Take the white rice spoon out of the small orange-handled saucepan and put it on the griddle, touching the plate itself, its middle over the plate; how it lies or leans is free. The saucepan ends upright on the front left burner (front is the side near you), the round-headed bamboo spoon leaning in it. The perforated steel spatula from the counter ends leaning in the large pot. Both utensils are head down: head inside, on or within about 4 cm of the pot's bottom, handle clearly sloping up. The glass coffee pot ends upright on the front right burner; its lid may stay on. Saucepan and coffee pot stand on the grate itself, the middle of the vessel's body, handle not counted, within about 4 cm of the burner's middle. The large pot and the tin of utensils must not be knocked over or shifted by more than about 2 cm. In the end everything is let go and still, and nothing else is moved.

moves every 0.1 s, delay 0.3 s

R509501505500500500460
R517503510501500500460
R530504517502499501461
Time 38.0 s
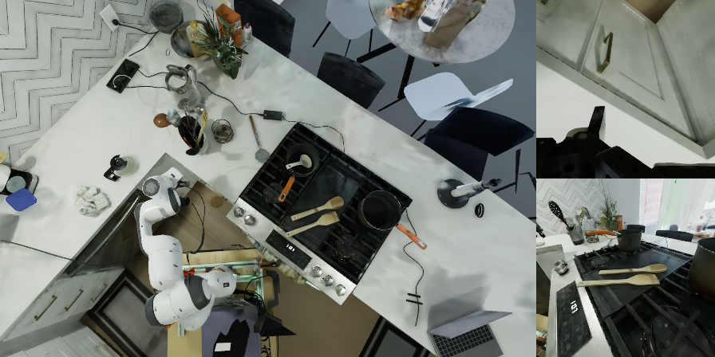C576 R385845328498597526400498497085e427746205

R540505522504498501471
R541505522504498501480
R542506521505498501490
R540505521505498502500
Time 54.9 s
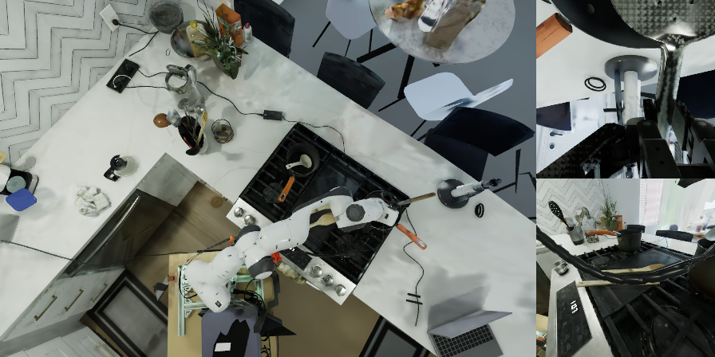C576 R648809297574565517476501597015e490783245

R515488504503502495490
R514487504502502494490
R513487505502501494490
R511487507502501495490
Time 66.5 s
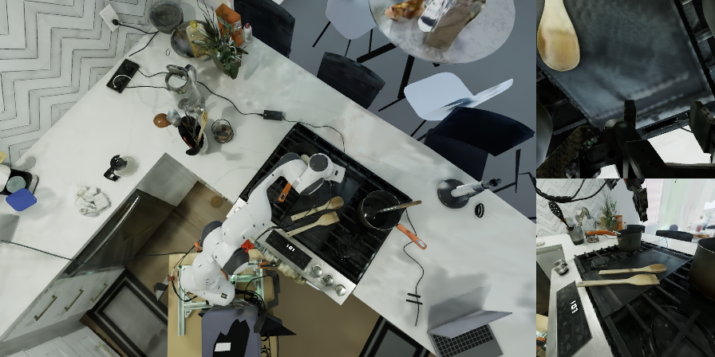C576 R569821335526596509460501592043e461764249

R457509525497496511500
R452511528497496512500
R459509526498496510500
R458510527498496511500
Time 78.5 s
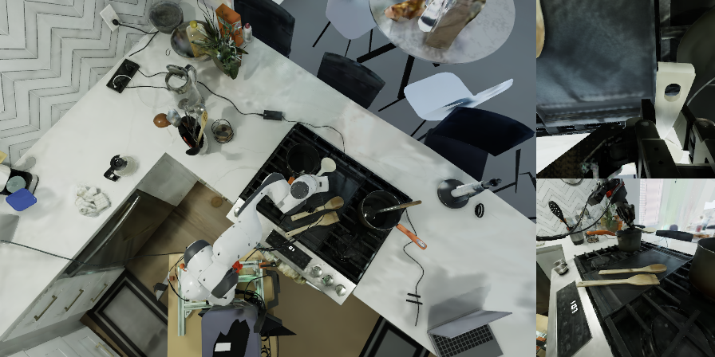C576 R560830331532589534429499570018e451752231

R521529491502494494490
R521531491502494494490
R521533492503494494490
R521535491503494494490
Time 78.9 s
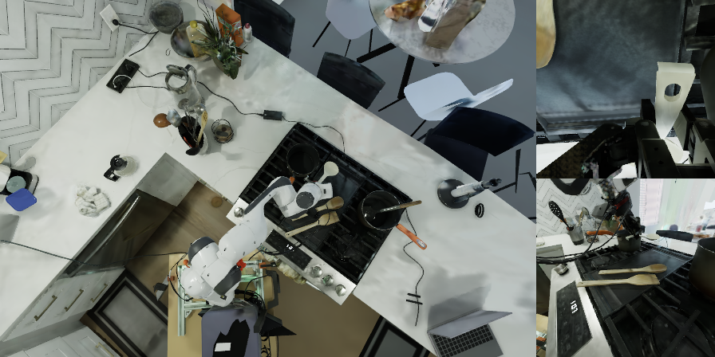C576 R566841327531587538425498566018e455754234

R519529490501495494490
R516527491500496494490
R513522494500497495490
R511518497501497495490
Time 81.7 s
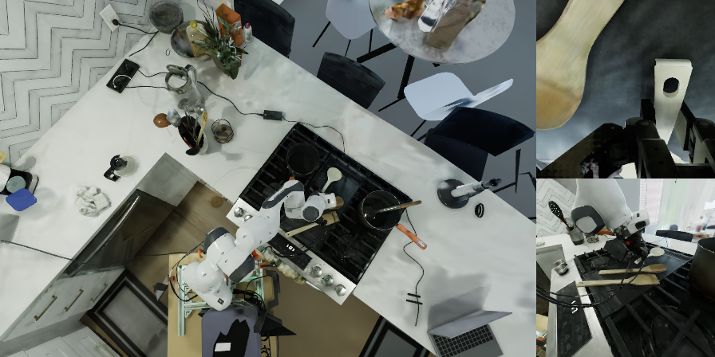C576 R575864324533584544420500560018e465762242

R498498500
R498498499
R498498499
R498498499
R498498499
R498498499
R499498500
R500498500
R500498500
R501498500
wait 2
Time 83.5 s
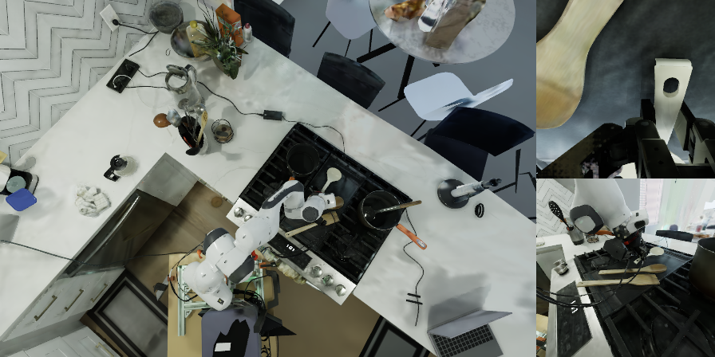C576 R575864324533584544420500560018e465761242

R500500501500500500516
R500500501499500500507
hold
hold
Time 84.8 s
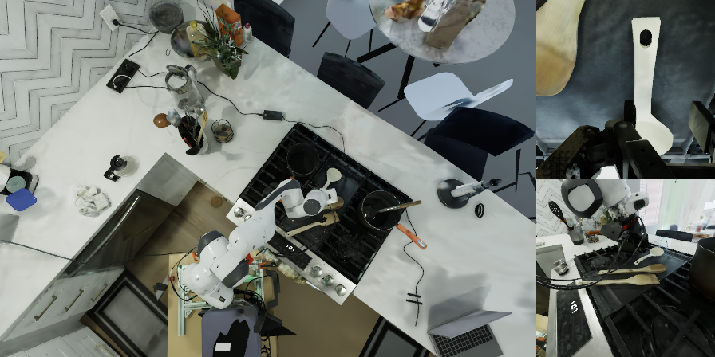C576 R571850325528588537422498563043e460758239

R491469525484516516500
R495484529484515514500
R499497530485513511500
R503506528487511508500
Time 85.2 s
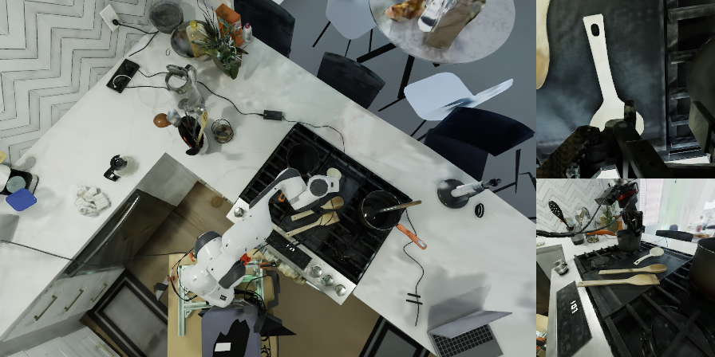C576 R561832330511596524432490572043e459758241

R505509524489509506500
R506510519491508504500
R506509515493506503500
R504509513495506503500
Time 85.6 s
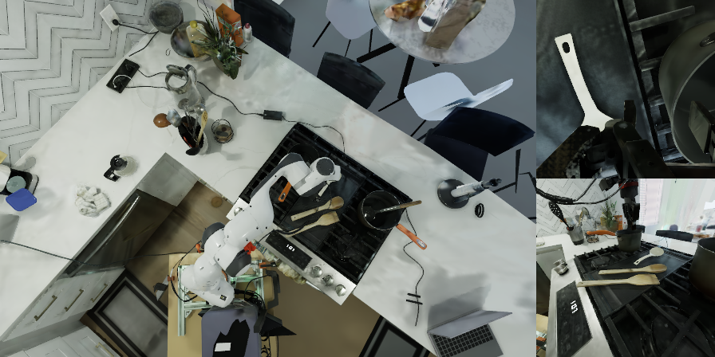C576 R557830337502599512440492579043e464765249

R503509512496505503500
R501509512497505503500
R500509512497505504500
R500508511498504503500
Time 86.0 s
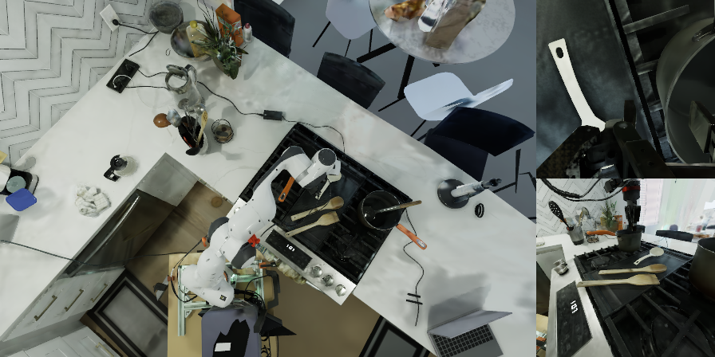C576 R557832340500600507443494582043e467771254

R501506510498503503500
R501505508499503502500
R501504507499503502500
R501504506500503501500
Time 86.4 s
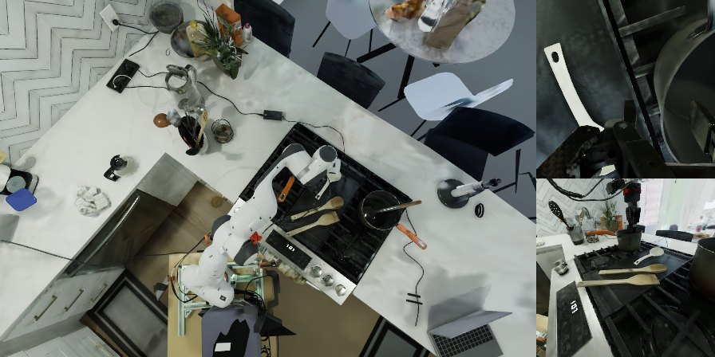C576 R557833341498600505444495583043e469774256

R500504506500503502500
R501503506
R501502505
R502500503
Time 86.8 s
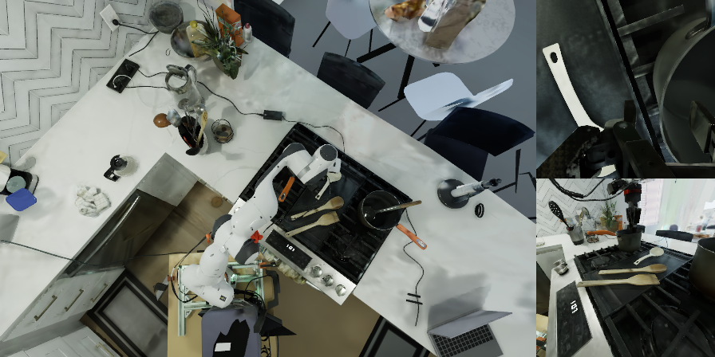C576 R557834342497600505446495584043e470775257

R501499502
R500498500
R499498500
R499499499
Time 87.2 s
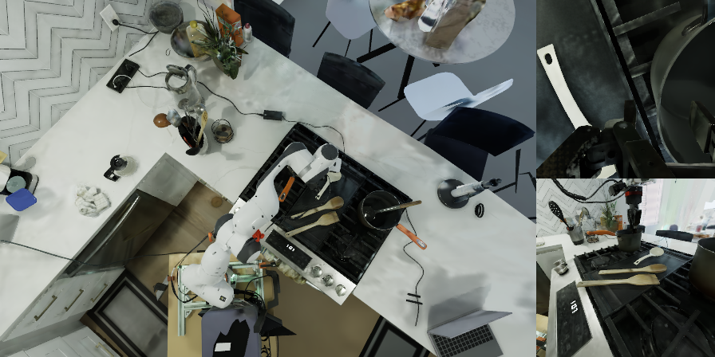C576 R557835343497600504447494585043e471777258

hold
hold
hold
hold
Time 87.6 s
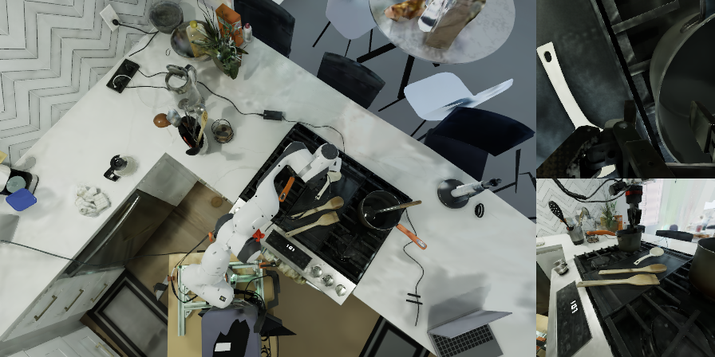C576 R557834343497600504447494585043e472777258

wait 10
R499498500
R499498500
hold
hold
hold
hold
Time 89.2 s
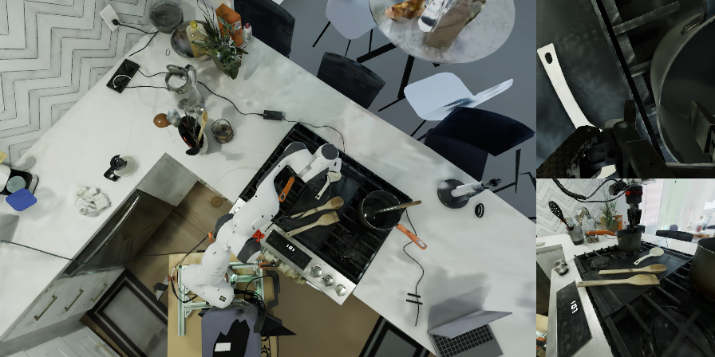C576 R557834343497600505447494585043e471777258

hold
R500504500
R500506500
R501509500
R501510501
R502509502
R502509502
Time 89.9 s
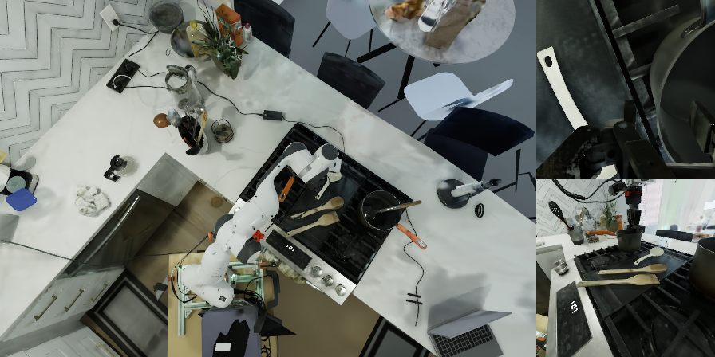C576 R556835343495600504447494585043e471777258

R502509502
R502509502
R502510502
R503510502
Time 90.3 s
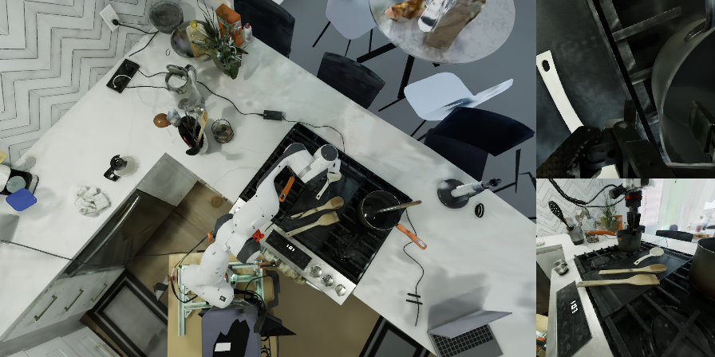C576 R556838343495600504448494585043e471777258

R503510502
R503509501
R503506501
R503506501
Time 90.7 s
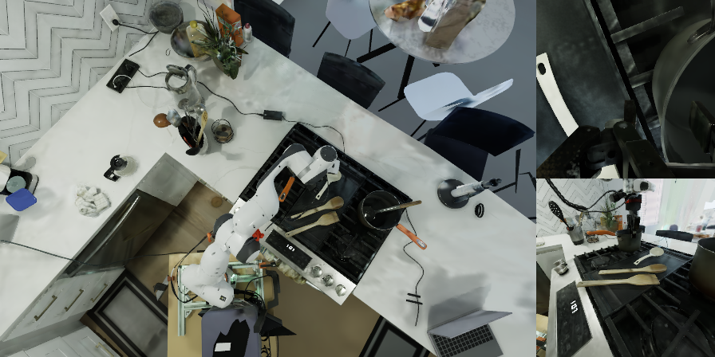C576 R556841343495600504448494585043e470777258

R503507501
R503508502
R503507502
R503504502
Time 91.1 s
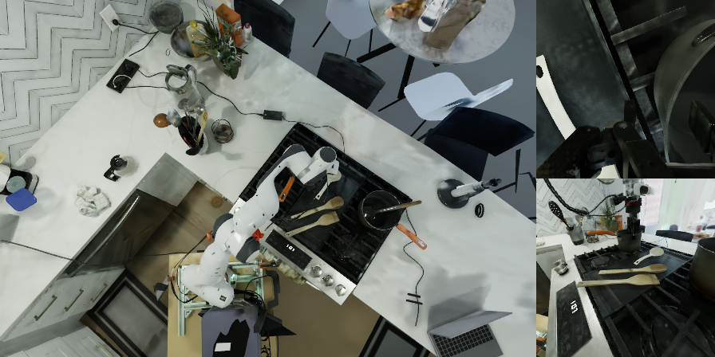C576 R556843343495600504448494585043e470776258

R504502501
R504500501
R504499501
R503499501
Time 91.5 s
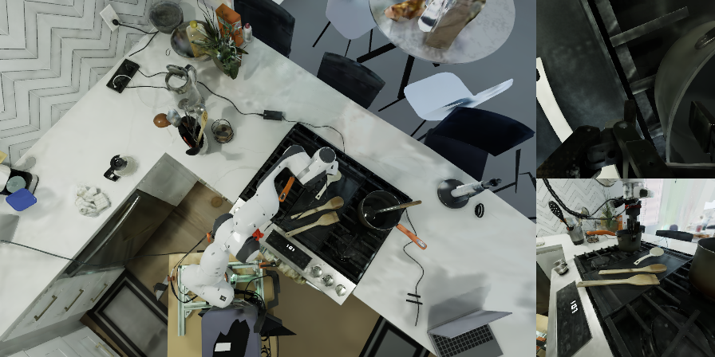C576 R556846343495600504448494585043e470776258

R502500500
hold
hold
hold
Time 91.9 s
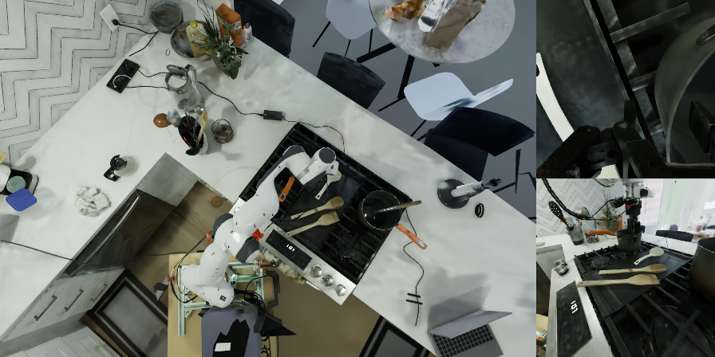C576 R556845343496600505447494585043e470776258

hold
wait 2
R501499499499500499460
R501499499499500499460
R501499499499500499461
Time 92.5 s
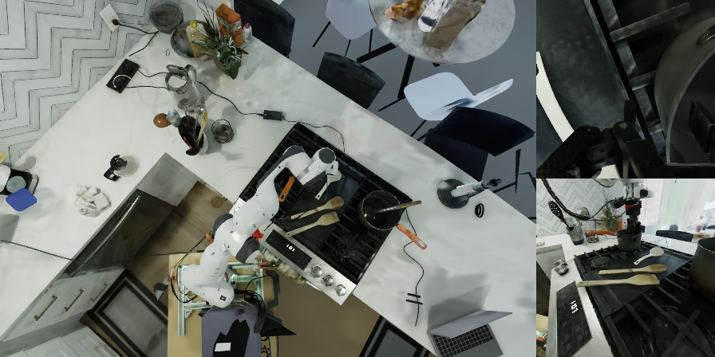C576 R556846343496600505447494584043e470776258

R501499499499501499471
R502500499499501499480
R501500499499501500490
R501501498
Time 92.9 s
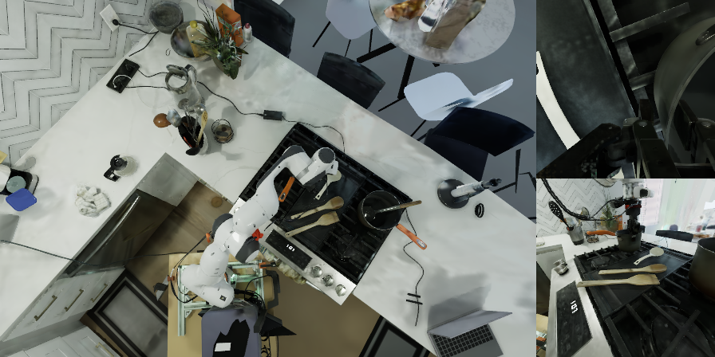C576 R556845343497600505447494584011e469776258

R501502498
R501502498
R501502498
R501502498
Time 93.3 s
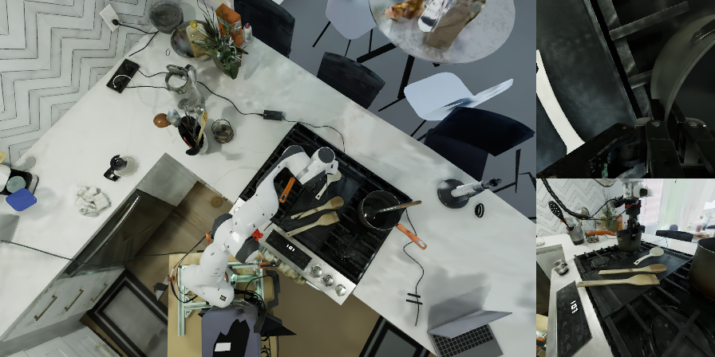C576 R556845344497600505447494584005e469776258

R501502498
R501502498
R501502499
R501501499
R501501499
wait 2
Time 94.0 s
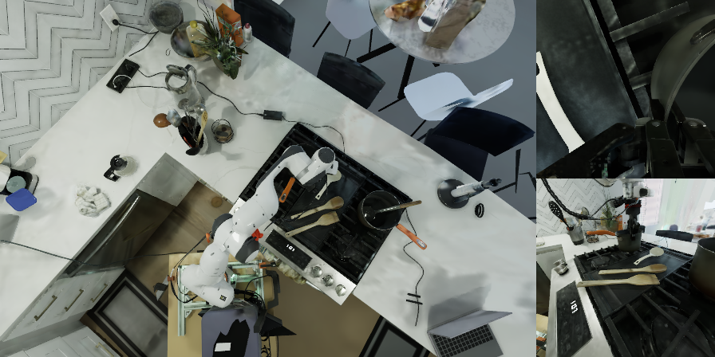C576 R556845343497600505448494585005e469776258

R501502501
R501502501
R501502501
R501502501
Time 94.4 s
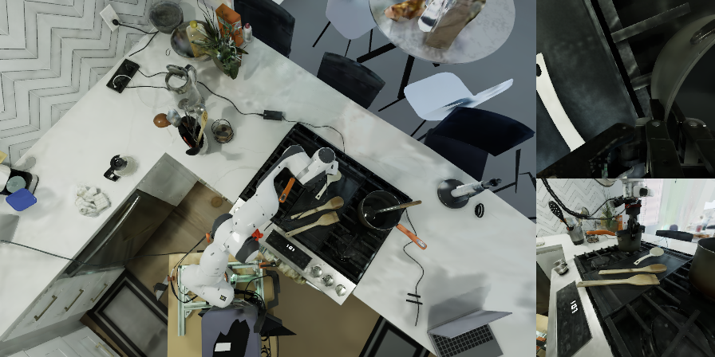C576 R556845343497600504448495585005e469776258

hold
hold
hold
hold
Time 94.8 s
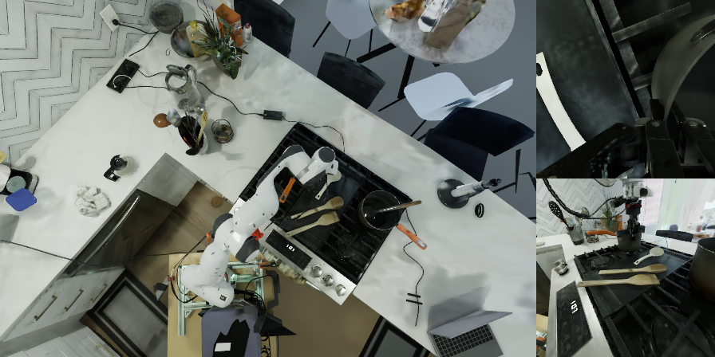C576 R556845343497600504448495585005e470776258

R500493501
R500484501502499501496
R494471496503500503496
R488457491504500505496
R477459483504500504496
R466464477505500503496
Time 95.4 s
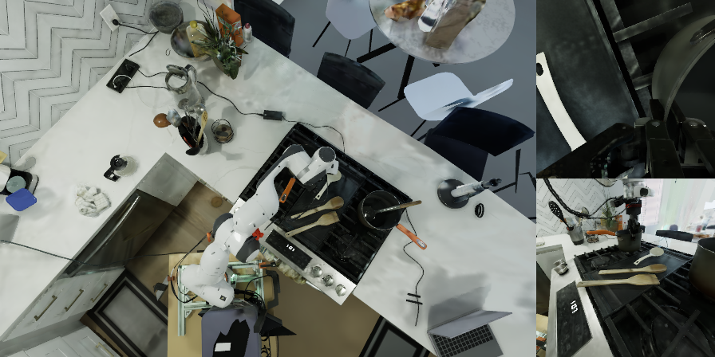C576 R557844342496600503448495585005e470776258

R456469472506499502496
R458474478506499502496
R454478477507499502496
R453482475507500501496
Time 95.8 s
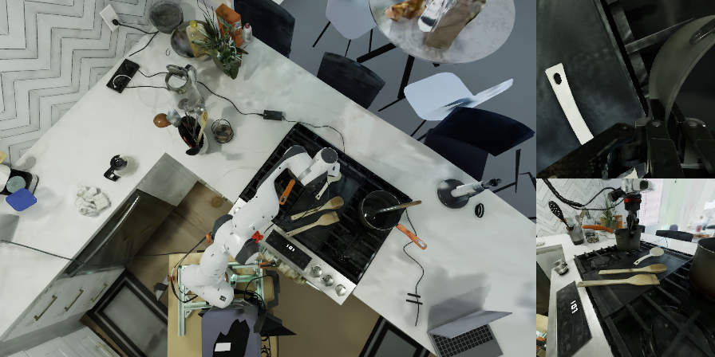C576 R554840336494600500448496585004e468772255

R450485470507500501496
R457485476507500500496
R454485475508500501496
R453485474508501500496
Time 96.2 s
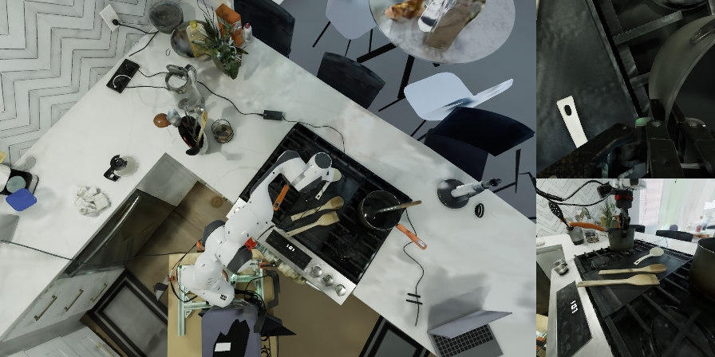C576 R545839329492600499447497585004e461764248

R449486470508501500496
R457485477508501500496
R454486476509501500496
R453488475509501500496
